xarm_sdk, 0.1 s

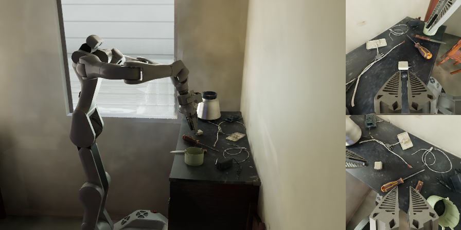R 572 -85 113, 24 16 -96, 52 -85 -1, 36. L 567 149 58, 33 -53 -78, -84 -54 0, 20. Camera 614 -1771 814, -9 94 -34, 100 10 0
right.set_servo_cartesian([571.7, -85.0, 112.9, -179.5, -16.8, 31.3])
right.set_gripper_position(255)
left.set_servo_cartesian([566.8, 148.9, 58.5, 179.8, -38.4, -57.5])
left.set_gripper_position(141)

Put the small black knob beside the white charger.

right.set_servo_cartesian([567.7, -121.0, 112.7, -179.6, -16.6, 31.1])
right.set_gripper_position(257)
left.set_servo_cartesian([566.7, 148.9, 58.5, 179.7, -38.3, -57.5])
left.set_gripper_position(30)
